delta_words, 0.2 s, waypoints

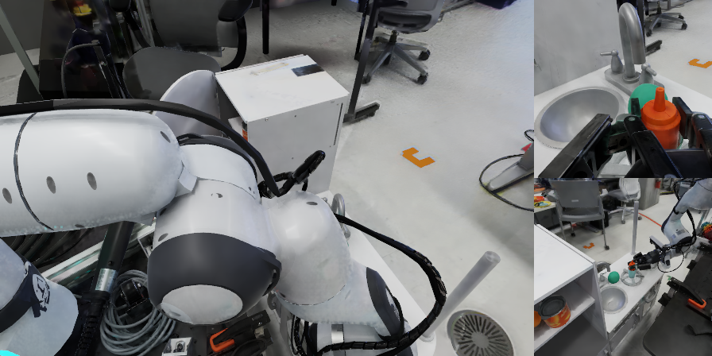R 189 777 436, 15 23 96, 98 11 -18, 34. Camera 874, 0 72 69, 100 0 0

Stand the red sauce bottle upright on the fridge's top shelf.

R left 1 up 36 tipaway 0 close 34
